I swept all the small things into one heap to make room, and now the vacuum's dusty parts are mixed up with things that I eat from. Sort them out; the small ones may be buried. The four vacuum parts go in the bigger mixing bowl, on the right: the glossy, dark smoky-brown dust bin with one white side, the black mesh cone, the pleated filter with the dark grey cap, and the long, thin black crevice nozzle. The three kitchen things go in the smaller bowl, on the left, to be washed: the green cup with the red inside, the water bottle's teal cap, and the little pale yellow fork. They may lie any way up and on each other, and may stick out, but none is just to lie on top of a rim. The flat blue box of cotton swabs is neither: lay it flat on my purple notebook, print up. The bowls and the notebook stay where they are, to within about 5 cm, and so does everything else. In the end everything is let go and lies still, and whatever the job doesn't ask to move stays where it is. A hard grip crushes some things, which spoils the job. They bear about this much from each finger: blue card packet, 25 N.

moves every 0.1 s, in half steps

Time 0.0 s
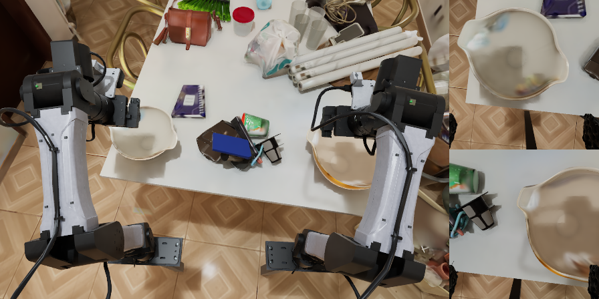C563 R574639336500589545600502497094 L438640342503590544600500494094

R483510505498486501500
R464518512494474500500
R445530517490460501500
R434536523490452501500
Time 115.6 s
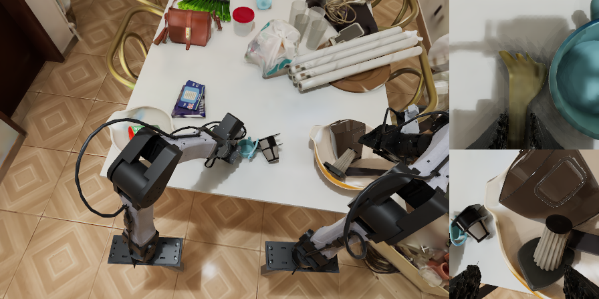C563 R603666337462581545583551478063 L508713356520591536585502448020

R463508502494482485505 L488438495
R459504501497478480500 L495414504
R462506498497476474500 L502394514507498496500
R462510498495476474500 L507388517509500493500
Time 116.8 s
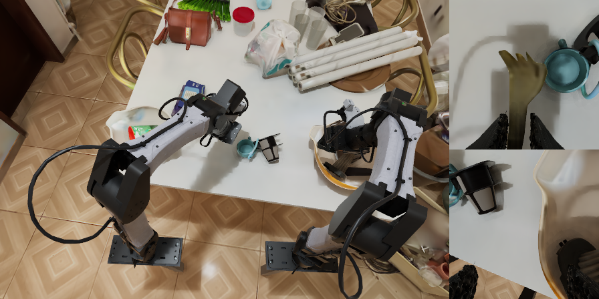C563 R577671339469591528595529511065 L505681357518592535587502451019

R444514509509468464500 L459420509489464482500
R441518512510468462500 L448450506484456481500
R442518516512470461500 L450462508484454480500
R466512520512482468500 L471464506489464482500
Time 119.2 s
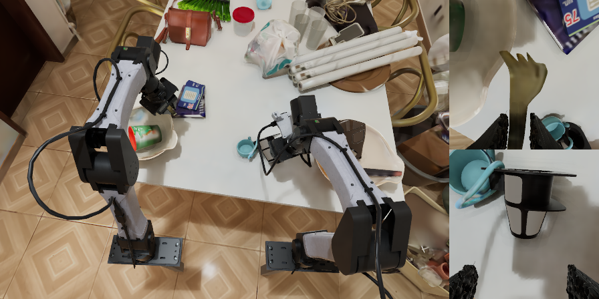C563 R547685342486594530592501540065 L461673371523596514563475574019

L462494513478448481500
L462494513476448482500
L461494511476448482500
L461496511476448482500
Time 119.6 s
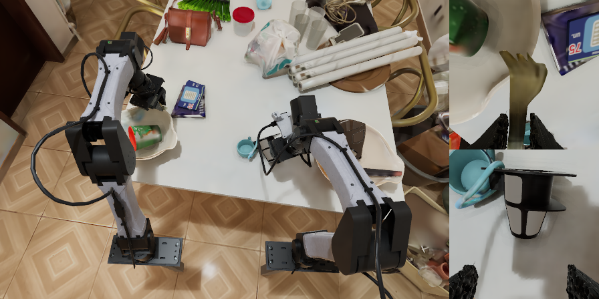C563 R547685342486594530592501540065 L453673375527596511540478589019

L461496509476448480500
L463496508476448480500
L463496508476448480500
L465498508474448480500
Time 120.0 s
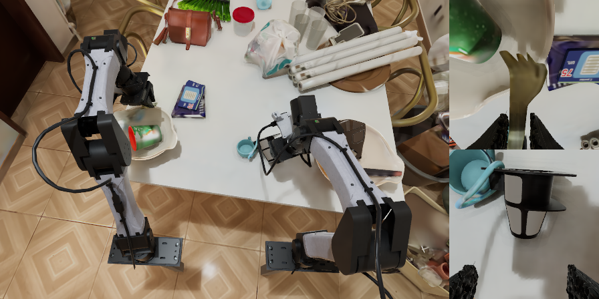C563 R547685342486594530592501540065 L445673377531595510516484598019

L463498508476448480500
L463500508477446477500
L468522503478452479500
L476538503476458482500
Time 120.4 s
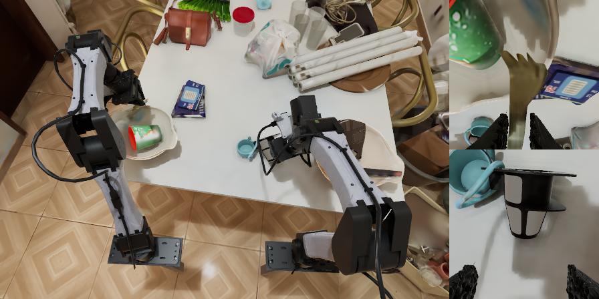C563 R547685342486594530592501540065 L437674379535593511491492599019

L487548504479468483500
L499554502482478486500
L503552503489486491500
L504544505494490493500
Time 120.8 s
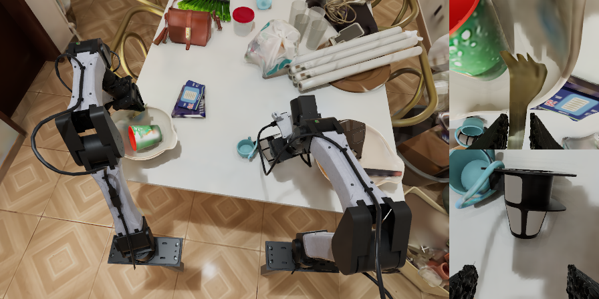C563 R547685342486594530592501540065 L436680378538592507482500598019

L503536510498492494500
L503526510501494496500
L503522510501494496500
L502520508501494496500
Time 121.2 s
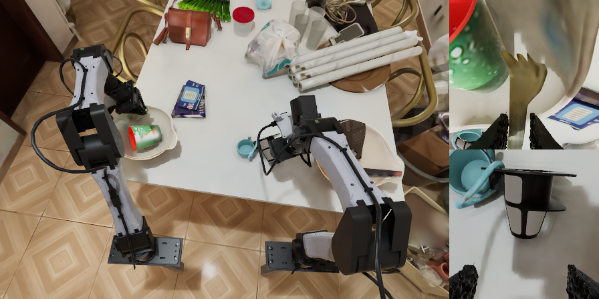C563 R547685342486594530592501540065 L436686378538592506481501598019

L502518508501496496500
L502516508501496496500
L502510508501496496500
L502508506501496496500
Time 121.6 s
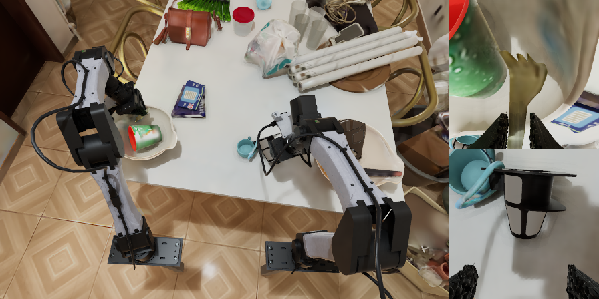C563 R547685342486594530592501540065 L436687379538592507481501598019

L503506503499496496500
L502504501499496496500
L502504501499496496500
L502504501499496496500
L502504501499496496500
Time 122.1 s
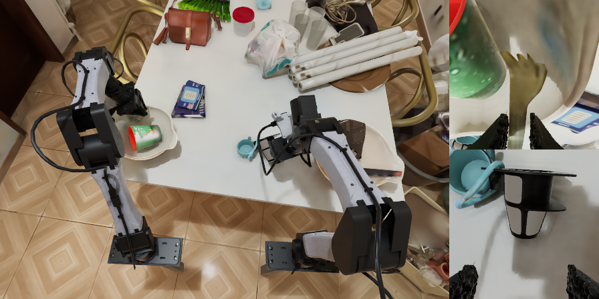C563 R547685342486594530592501540065 L436688379539592507480501598019

hold
hold
hold
L500508500
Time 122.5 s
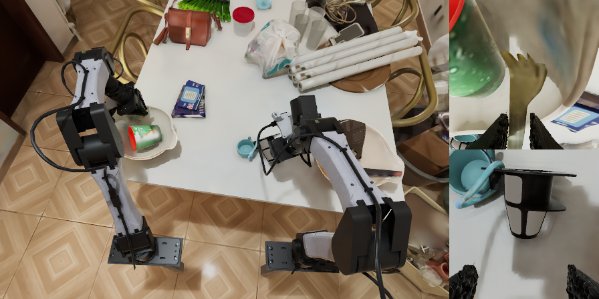C563 R547685342486594530592501540065 L436688379540591508479501598019

L500514500
L500514500
L500514500
L499516502
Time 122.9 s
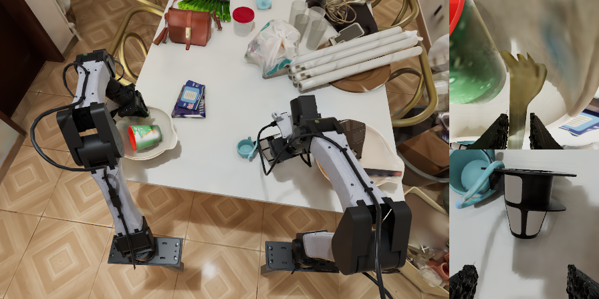C563 R547685342486594530592501540065 L437690379540591507479502598019

L499514502
L499512504
L499514502
L499514502
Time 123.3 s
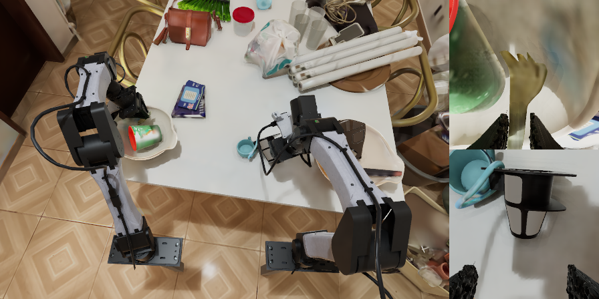C563 R547685342486594530592501540065 L437692379540591507479502598019

L499514502
L499516502
L499514502
L498510501500500500514
